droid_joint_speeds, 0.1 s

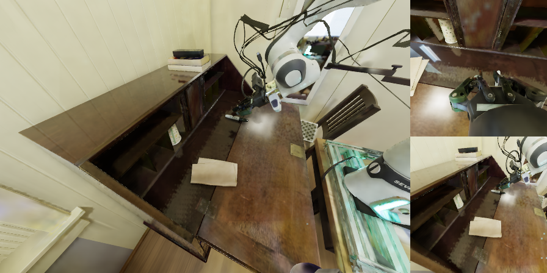R joints -57 14 35 -139 124 154 24, 541 -162 81, 76 16 -63, 21 -98 1, 37. Camera 413 412 454, 35 -64 -69, -90 -44 -5

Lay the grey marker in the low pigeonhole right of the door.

[0.02, 0.10, -0.04, 0.03, 0.04, 0.00, -0.11, 0.58]
